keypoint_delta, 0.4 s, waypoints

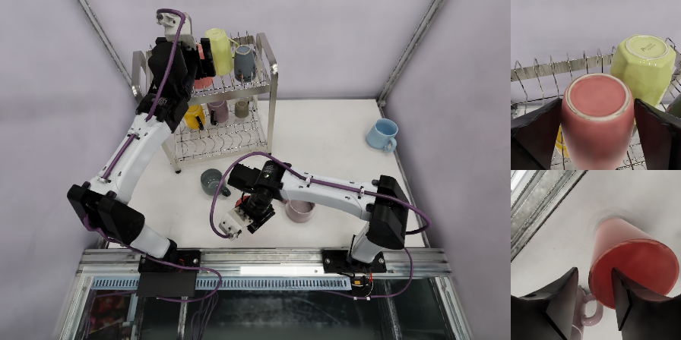R -15 722 241, -29 93 -22, -71 -6 70, 37. L -181 413 613, 3 -1 100, 100 2 -3, 75. Camera 848, -2 87 50, 100 2 0

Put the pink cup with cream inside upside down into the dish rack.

R497507500506500495500502501 L499508496458497501541500499
